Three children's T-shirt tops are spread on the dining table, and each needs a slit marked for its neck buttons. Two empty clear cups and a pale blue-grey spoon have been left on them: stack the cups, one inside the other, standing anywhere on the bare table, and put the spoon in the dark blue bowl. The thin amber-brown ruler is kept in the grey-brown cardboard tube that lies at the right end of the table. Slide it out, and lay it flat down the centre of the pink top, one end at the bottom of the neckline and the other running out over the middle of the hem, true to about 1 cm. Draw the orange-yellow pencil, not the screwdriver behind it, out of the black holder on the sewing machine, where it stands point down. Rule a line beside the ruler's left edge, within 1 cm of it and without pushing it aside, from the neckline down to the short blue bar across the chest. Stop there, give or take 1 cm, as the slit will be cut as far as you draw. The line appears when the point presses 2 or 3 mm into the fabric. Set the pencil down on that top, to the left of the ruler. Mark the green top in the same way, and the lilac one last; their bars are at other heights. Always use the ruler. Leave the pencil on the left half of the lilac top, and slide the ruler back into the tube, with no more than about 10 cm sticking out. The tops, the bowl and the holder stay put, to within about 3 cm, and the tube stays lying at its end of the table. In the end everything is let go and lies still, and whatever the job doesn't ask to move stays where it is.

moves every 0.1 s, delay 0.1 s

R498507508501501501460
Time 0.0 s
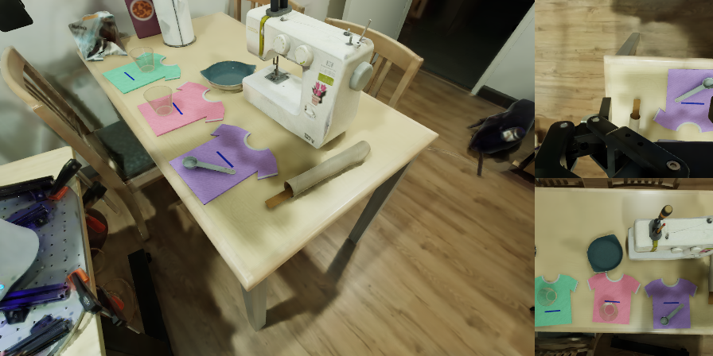C552 R445526308516599493438515577087e322478273

R496514517502501501460
R493522528503502502460
R492527537503502502465
R492530541503503502474
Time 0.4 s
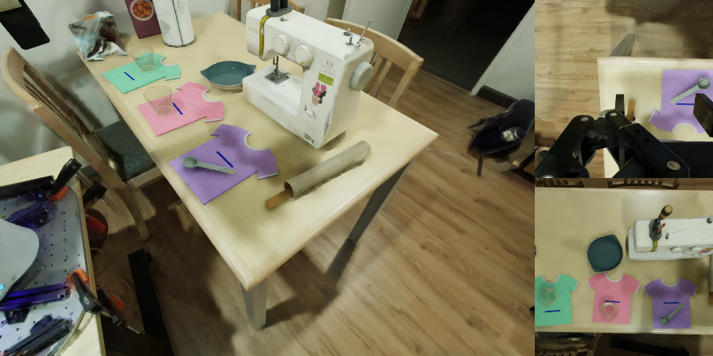C552 R443530312514599495439513578061e323478273

R495523532503502502484
R495523532503503502493
R495524534504503502500
R494528538504503502500
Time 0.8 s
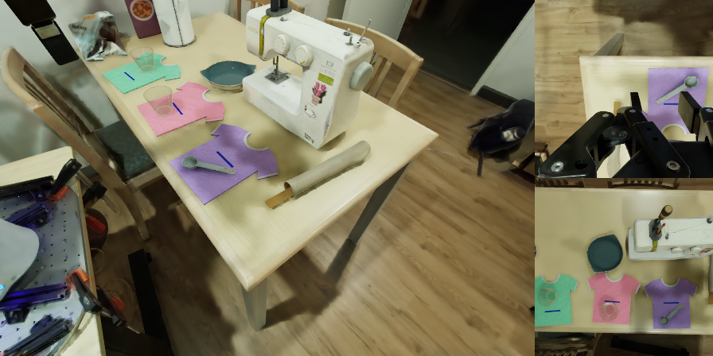C552 R441537321511599497439509579040e324477273

R495522530503503502500
R495523531503503502500
R494524534503503502500
R493528539504503502500
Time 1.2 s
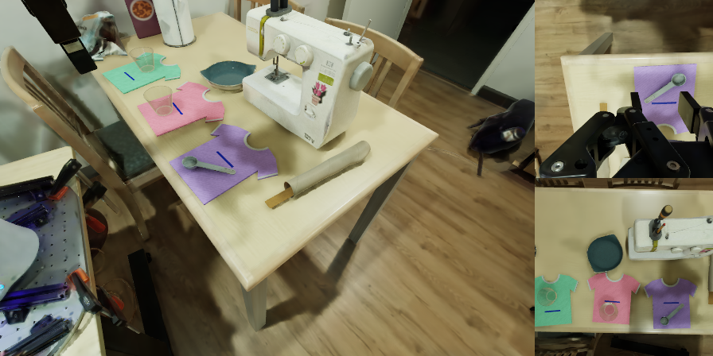C552 R439544329509600499441506580040e326476273

R495522531503503502500
R494524531503503502500
R494525534503503503500
R493528539503503503500
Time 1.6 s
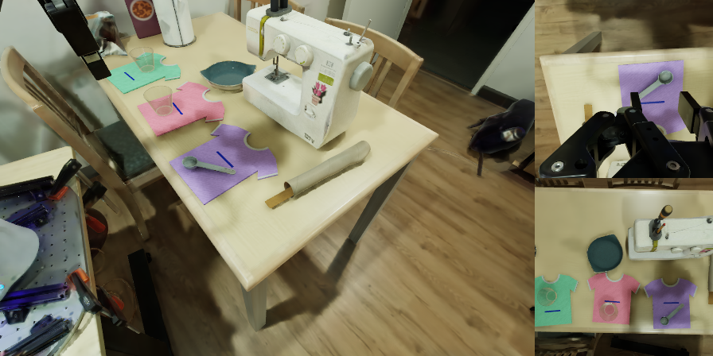C552 R436552339507600503442502582040e330473274

R494522531502503502500
R494524532502503503500
R494525534503503503500
R493529539504504503500
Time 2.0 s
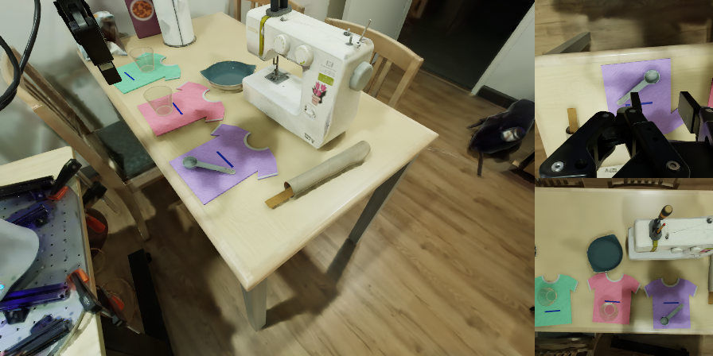C552 R434558347504600504443499582040e334471276

R494523531503503502500
R494525532503503503500
R493526534503503503500
R492529539504504503500
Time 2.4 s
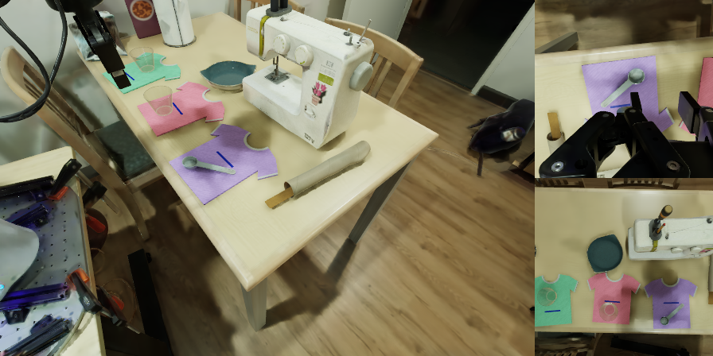C552 R432566357502600508445494583040e340467279

R494524531502503502500
R493525532502503503500
R493526534503503503500
R492529539504504503500
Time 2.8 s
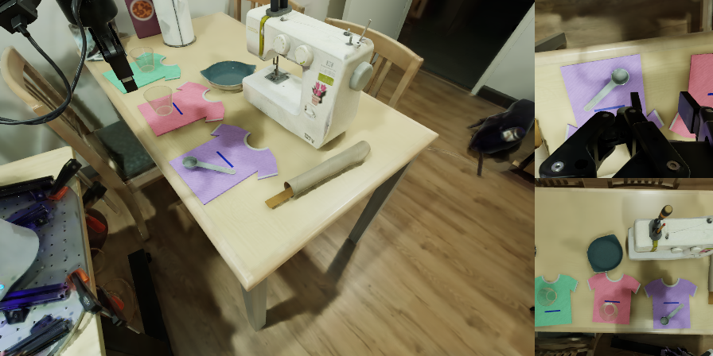C552 R430573365500599511447491584040e346465284

R494523531502503503500
R493525532502503503500
R494526536503503503500
R493528542504504504500
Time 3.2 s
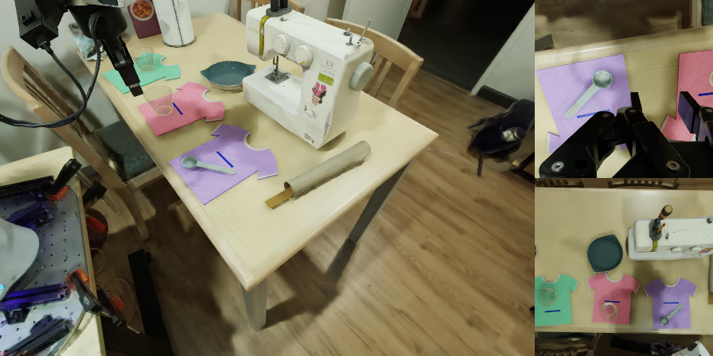C552 R427580372498599513448488585040e352463288

R495522534503503503500
R495524536502503504500
R495525538503503504500
R493528544503504504500
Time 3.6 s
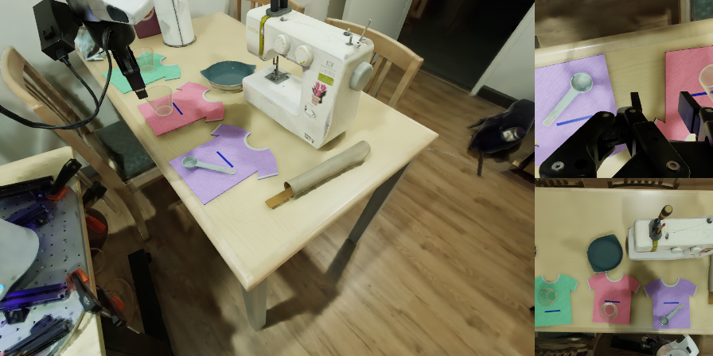C552 R425587382495599517451483585040e361461296

R495523536503503503500
R494525537503503503500
R495526539503503504500
R493529543504504504500
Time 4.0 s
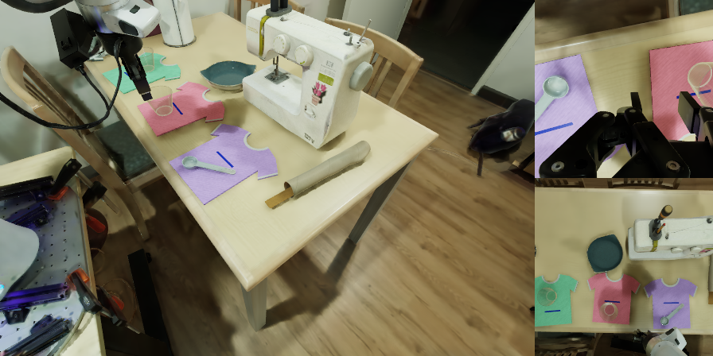C552 R423594391493598519453480586040e368461304

R495523536503503503500
R495525537503503503500
R495527539503503503500
R494528542504503504500
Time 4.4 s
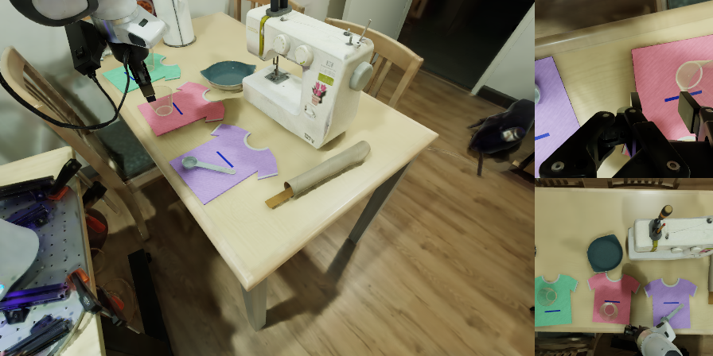C552 R421601398491597522455477586040e374463312

R494524536503503503500
R496523533503502503500
R497520529503502502500
R498517527503501502500
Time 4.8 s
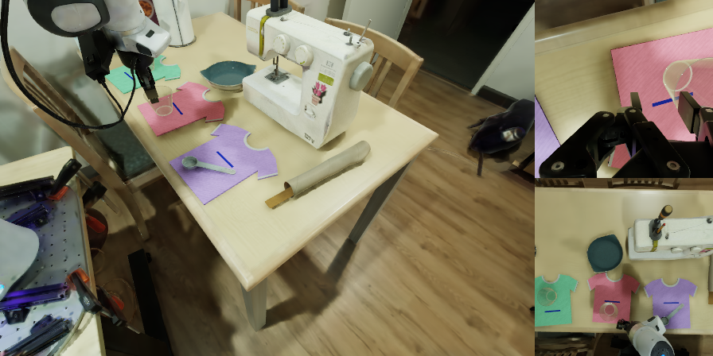C552 R418608408489596524458473587040e381466321

R498514525503501502500
R498512522
R499510519
R499509517
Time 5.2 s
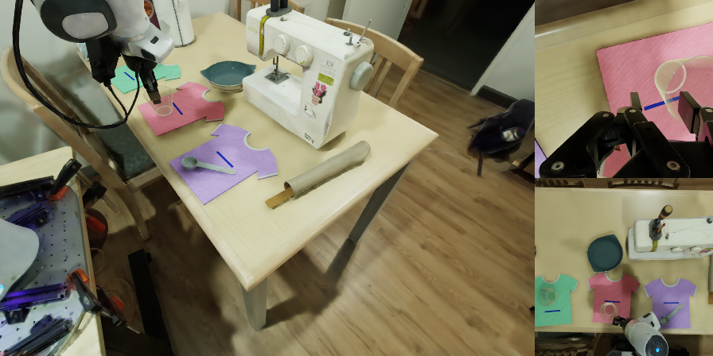C552 R417612413488596526460472587040e385468326

R499508516
R499507516502500501500
R499507516
R499506514
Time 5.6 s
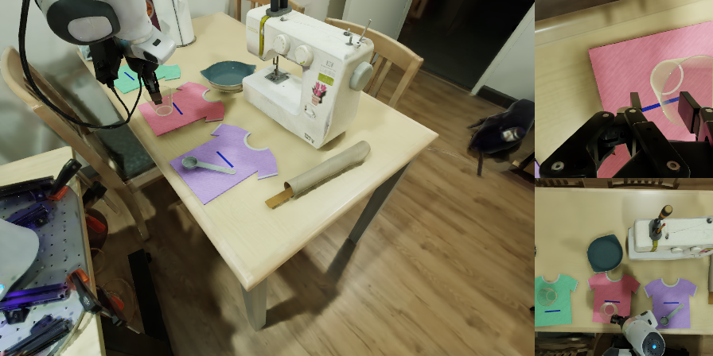C552 R417614415487596526460471587040e387470329

R500504511
R500503509
R500501508
R500501508
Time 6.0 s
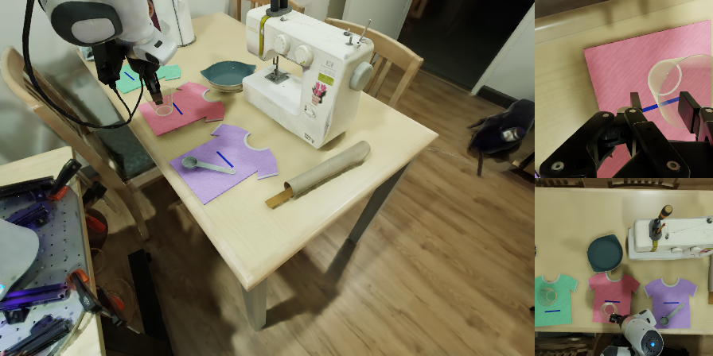C552 R416615416487596526460471587040e388471330

R500500508
R500501506
R500501504
R501501502
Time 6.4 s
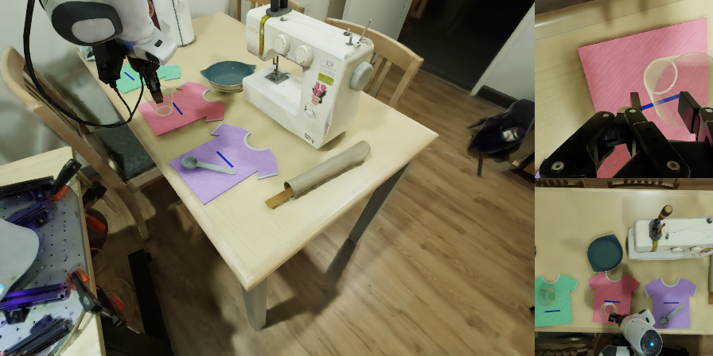C552 R416615418487595527461470587040e388471330

hold
hold
hold
hold
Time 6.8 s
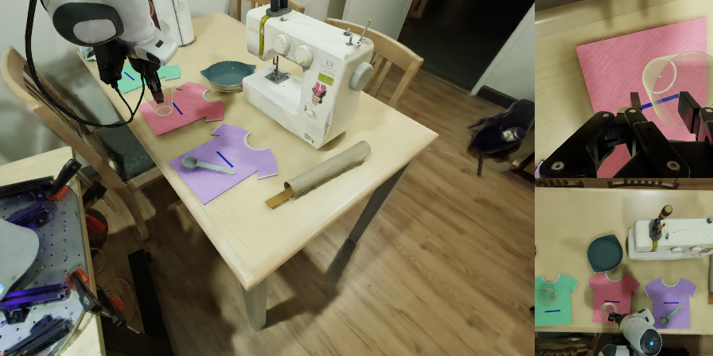C552 R416616419487595528460469587040e388472331

hold
R500505500
R499511502
R498516504
R498518505
R498517506
R499514506
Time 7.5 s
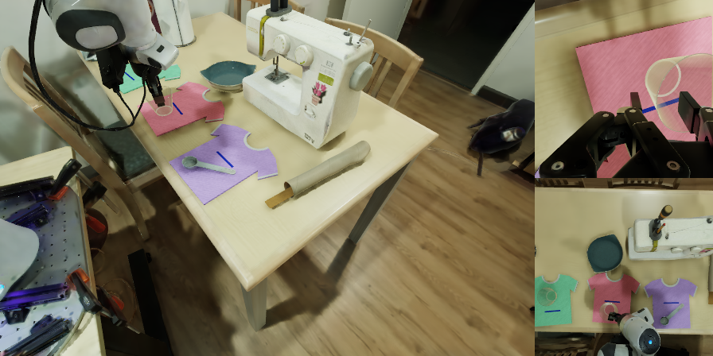C552 R416618419487595527460470587040e390473333

R499512506
R499510505
R498510505
R498508504
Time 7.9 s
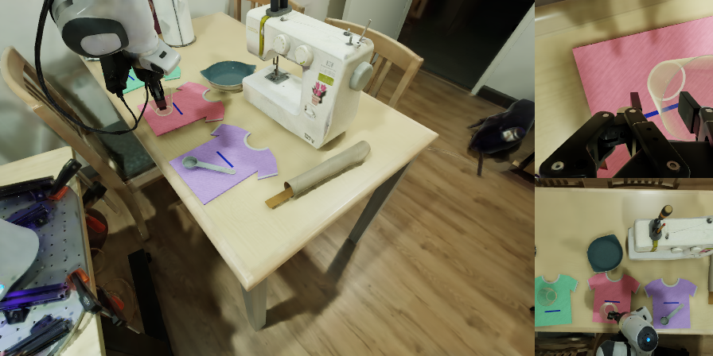C552 R416622420487595527460470587040e392475336

R498505503
R499503503
R499501502
R499500502
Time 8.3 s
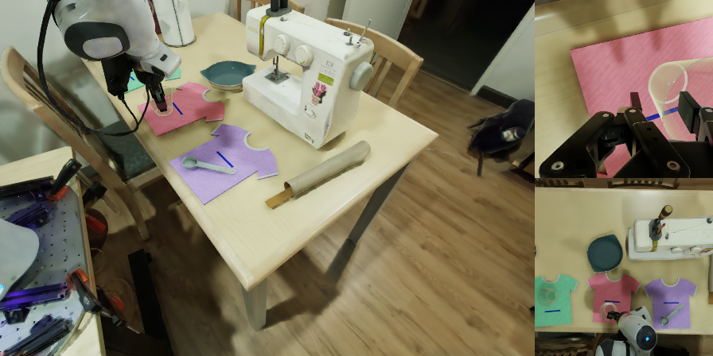C552 R416624420487595527460470587040e393476337

hold
hold
hold
R500500500501500500460
R500500500501500500460
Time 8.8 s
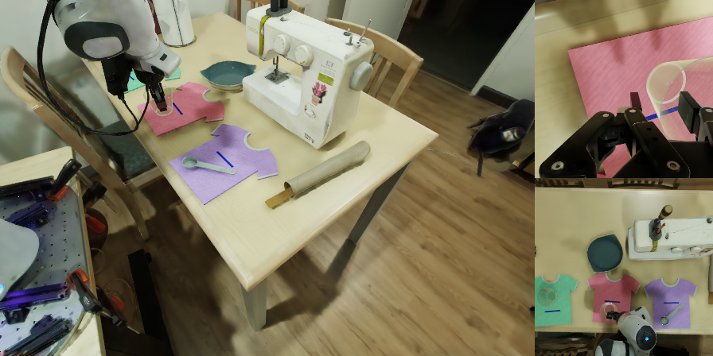C552 R416624421487595528460469587038e393477337

R500500500500500500463
R501500499500500500473
R502500499500500500482
R502500499500500500492
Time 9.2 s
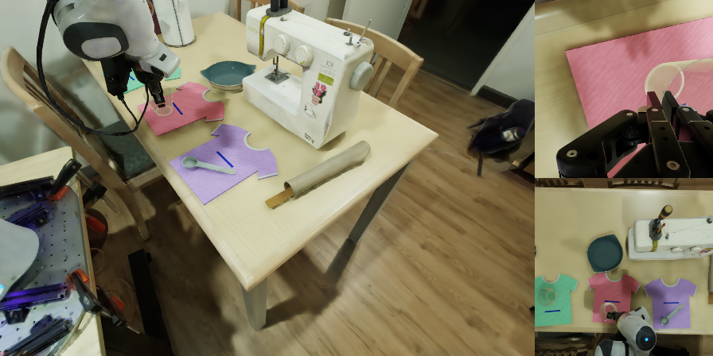C552 R415624421487595528460469586009e393477337

R501500499
hold
hold
hold
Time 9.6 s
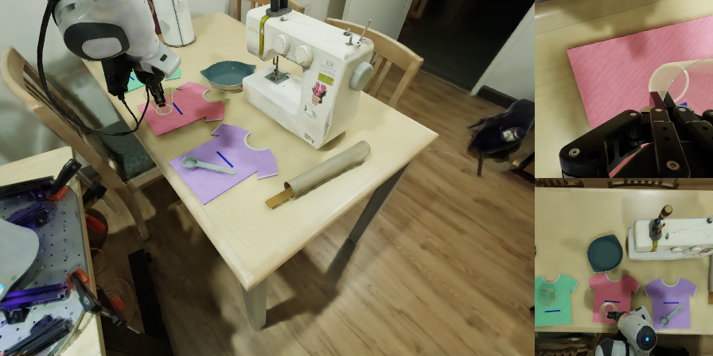C552 R416624421487595528461469586003e393477337

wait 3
R501493499
R501485499
R502477510
R504469520
R505473531
R506480539498502501497
